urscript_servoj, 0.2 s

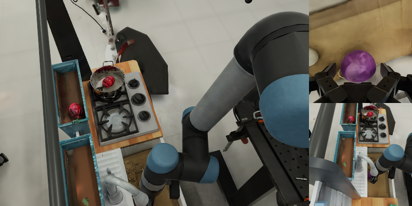R joints -198 -26 101 -176 -80 -181, 652 -26 49, 22 10 -97, 26 95 16, 84. Camera 671 174 952, -14 -53 -84, -97 25 0
servoj([-3.4538, -0.4485, 1.7578, -3.0634, -1.4029, -3.1608])
rq_move(3)

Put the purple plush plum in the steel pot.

servoj([-3.4481, -0.4357, 1.7399, -3.0454, -1.4131, -3.1570])
